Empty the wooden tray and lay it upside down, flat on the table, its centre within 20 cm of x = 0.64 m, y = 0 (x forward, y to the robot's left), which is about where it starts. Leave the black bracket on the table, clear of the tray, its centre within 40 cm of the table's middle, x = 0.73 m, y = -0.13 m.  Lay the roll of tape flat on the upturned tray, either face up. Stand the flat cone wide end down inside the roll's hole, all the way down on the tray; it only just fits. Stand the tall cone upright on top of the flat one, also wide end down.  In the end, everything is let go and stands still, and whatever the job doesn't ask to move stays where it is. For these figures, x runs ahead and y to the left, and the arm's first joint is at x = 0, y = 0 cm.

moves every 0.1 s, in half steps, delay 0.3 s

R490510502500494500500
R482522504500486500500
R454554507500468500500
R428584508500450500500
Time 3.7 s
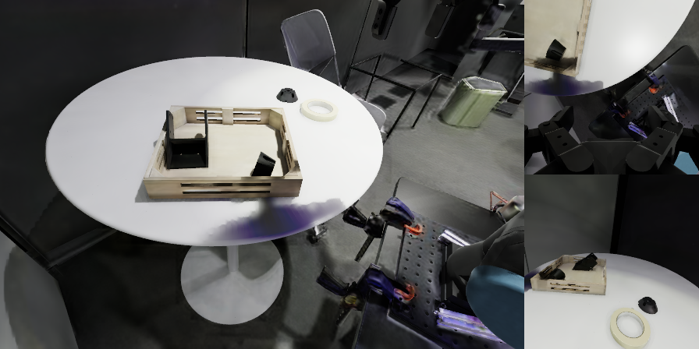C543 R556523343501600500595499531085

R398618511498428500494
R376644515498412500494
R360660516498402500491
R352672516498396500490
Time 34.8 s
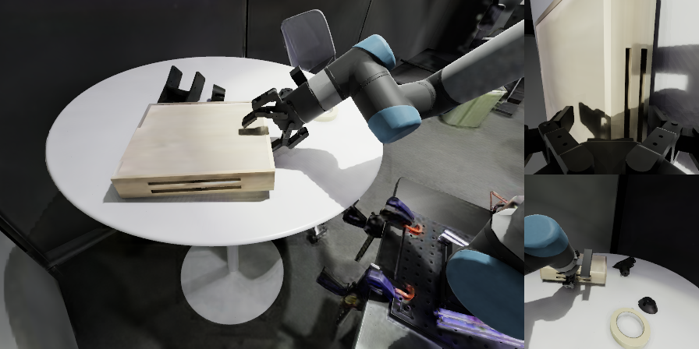C543 R506586368425566496566575505084

R510500498
R506500498
R504500498
hold
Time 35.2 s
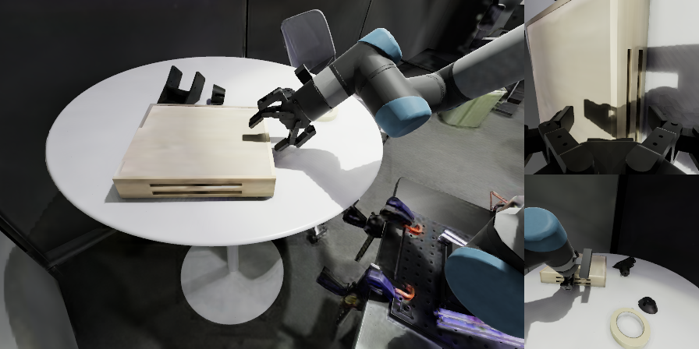C543 R510586368429570496570571505084

hold
hold
hold
hold
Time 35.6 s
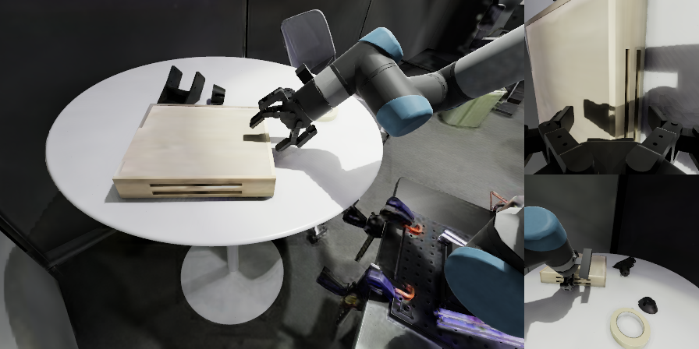C543 R511586368429571496570571505084

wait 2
R500490500
R502480500
R506450502500500498500
R510422504
R529408539503500478500
R548404569503500460500
R573432616505500442487
R592462650506498432487
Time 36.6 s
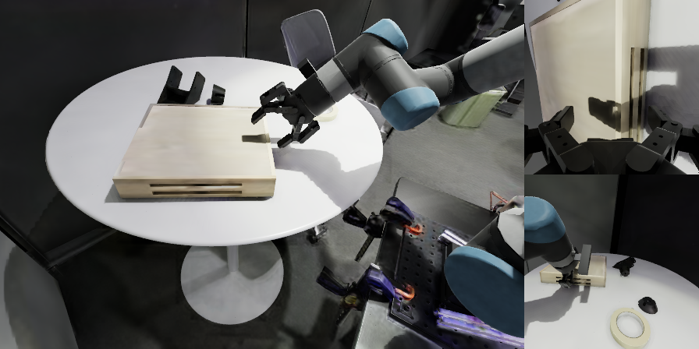C543 R512582368430571496571570505084

R608488675506498428478
R615506689506498426478
R619518695504498426476
R619522697504500426482
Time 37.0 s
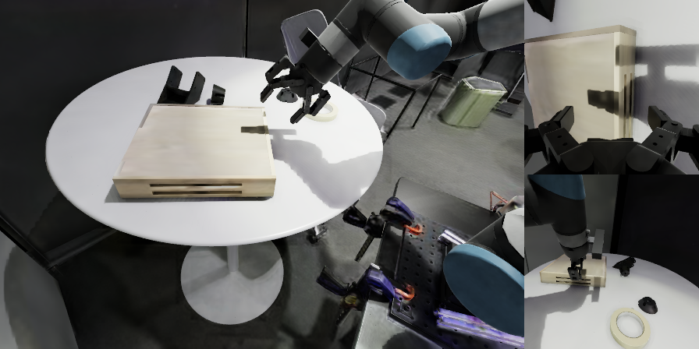C543 R518574377443582497582557505084

R607522681504500432482
R598522663504500438485
R575518628503500452489
R558514597503500464493
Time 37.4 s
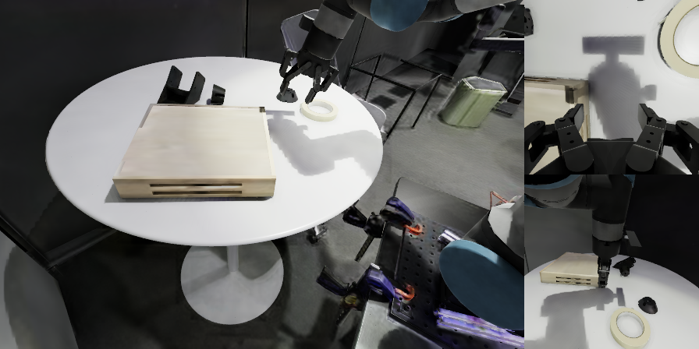C543 R533575403474597499596526507060

R536510563501500478495
R521506539500500486500
R509504520500500494500
R504502512
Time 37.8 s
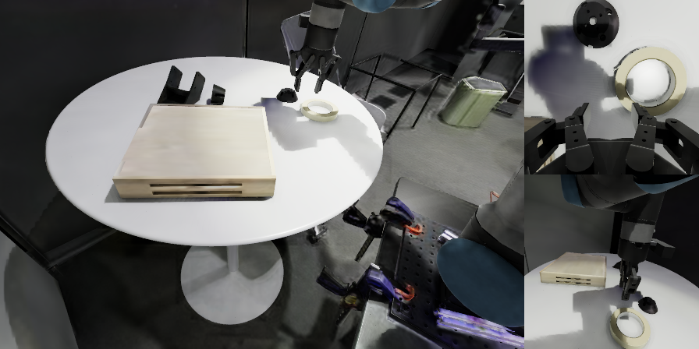C543 R543577419496600501600504507047

R502502506
R500502504
hold
hold
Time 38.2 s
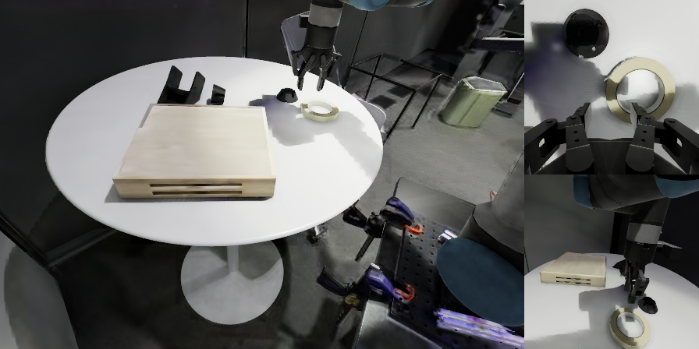C543 R545578422500600501600500507046

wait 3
R500512500
R500526500
R500556500
R500582500
R500590500
R500590498
